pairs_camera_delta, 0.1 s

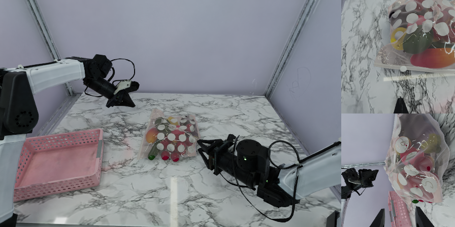R 106 113 581, -62 -30 73, 14 87 48, 35. L -161 -36 703, 70 48 52, -6 77 -63, 0. Camera 574, 2 -76 -65

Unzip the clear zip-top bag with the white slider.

R: position x=+15 y=+13 z=-10 rotation rx=-4.1 ry=+3.5 rz=-8.9 | L: position x=+10 y=+9 z=+11 rotation rx=-0.2 ry=-1.2 rz=+0.0
